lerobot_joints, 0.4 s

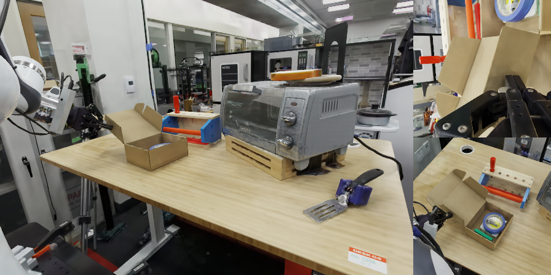R joints 54 10 -4 -138 -89 124 49, 466 286 128, 81 -32 -48, -48 10 -87, 0. Camera -27 -453 320, 80 52 -30, 52 -85 -6
{"j1.pos": 53.8, "j2.pos": 10.4, "j3.pos": -3.6, "j4.pos": -138.4, "j5.pos": -89.3, "j6.pos": 123.6, "j7.pos": 48.5, "grip.pos": 0}

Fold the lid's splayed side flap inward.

{"j1.pos": 52.8, "j2.pos": 9.4, "j3.pos": -4.3, "j4.pos": -138.5, "j5.pos": -90.1, "j6.pos": 125.4, "j7.pos": 46.2, "grip.pos": 0}
